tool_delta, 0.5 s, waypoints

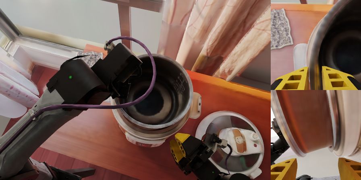R 119 578 60, -65 10 75, -10 97 -22, 48. L -57 535 233, 10 87 48, 97 2 -24, 12. Camera 833, 0 94 35, 100 0 0

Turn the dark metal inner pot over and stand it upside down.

R517464492516516481499 L503502501499501499488
